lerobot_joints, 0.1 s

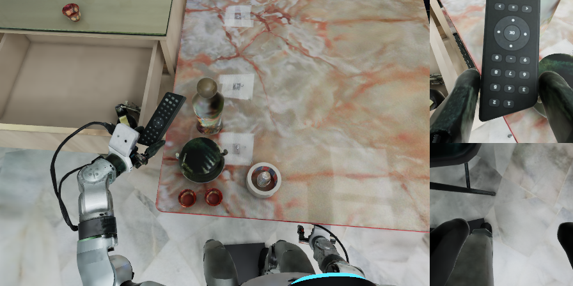R joints -11 -2 -15 75 3 -6 -1, 168 -212 115, 44 -14 -89, -22 -97 5, 78. L joints -42 75 -27 27 -54 20 -49, 386 266 492, 71 -53 -46, -60 -80 -2, 48. Camera 102 111 1132, 37 0 -93, -5 -100 -2
{"right_j1.pos": -11.1, "right_j2.pos": -1.5, "right_j3.pos": -14.8, "right_j4.pos": 75.3, "right_j5.pos": 2.5, "right_j6.pos": -6.2, "right_j7.pos": -0.8, "right_grip.pos": 100, "left_j1.pos": -42.1, "left_j2.pos": 74.8, "left_j3.pos": -27.4, "left_j4.pos": 27.4, "left_j5.pos": -54.4, "left_j6.pos": 20.1, "left_j7.pos": -49.3, "left_grip.pos": 62}

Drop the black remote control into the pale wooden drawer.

{"right_j1.pos": -11.1, "right_j2.pos": -1.5, "right_j3.pos": -14.8, "right_j4.pos": 75.3, "right_j5.pos": 2.5, "right_j6.pos": -6.2, "right_j7.pos": -0.8, "right_grip.pos": 100, "left_j1.pos": -43.7, "left_j2.pos": 68.6, "left_j3.pos": -23.0, "left_j4.pos": 36.0, "left_j5.pos": -58.2, "left_j6.pos": 19.9, "left_j7.pos": -37.8, "left_grip.pos": 5}
